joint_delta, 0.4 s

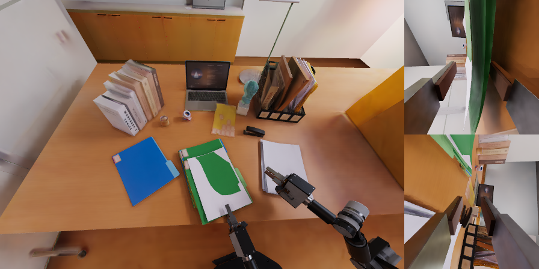R joints 113 -82 -110 -116 9 58 -82, 604 -177 108, 91 35 -24, 22 8 97, 25. L joints -70 -113 155 -90 106 63 16, 514 52 35, 99 5 -11, -11 -1 -99, 44. Torso joints 498. Base. Camera 483 208 745, 52 -19 -83, -28 -96 4

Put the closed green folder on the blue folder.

R500500500500500500500499 L485515498523528505454482 B500500500
